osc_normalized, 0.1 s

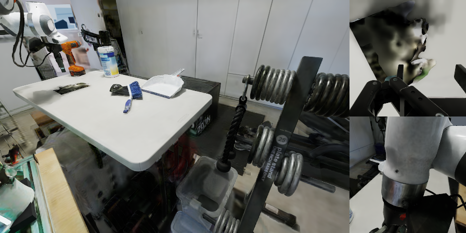R 682 -368 126, 24 -3 -97, 96 -17 24, 73. Camera -525 -206 380, 62 -57 -54, -69 -73 -3

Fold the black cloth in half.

[-0.049, -0.013, 0.040, 0.000, 0.000, 0.000, -0.99]
